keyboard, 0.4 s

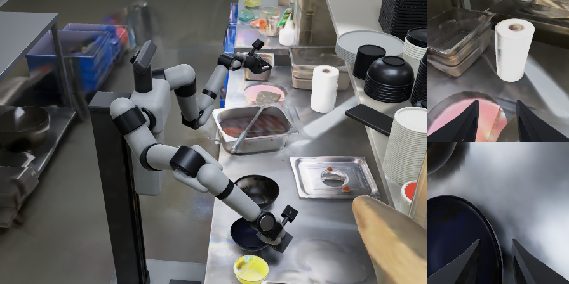R 196 1233 1233, -1 73 68, 82 40 -41, 31. L 248 1017 2107, 87 34 36, 39 0 -92, 37. Base. Camera 1276, 0 56 83, 100 0 0

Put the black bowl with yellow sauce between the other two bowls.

R> d1 r1 w3
